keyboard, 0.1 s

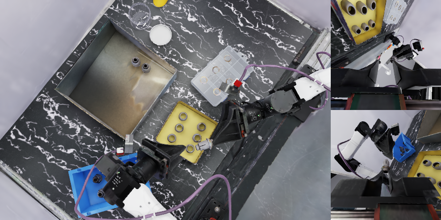R 143 792 29, -94 -5 -34, -20 87 44, 18. L 39 812 -14, 59 59 55, 10 -73 67, 47. Camera 1027, 0 99 14, 100 0 0

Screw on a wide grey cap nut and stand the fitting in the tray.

R> d2 r4 w5 i9 q1 j6 x18 L> a3 f11 w10 i3 e6 j9
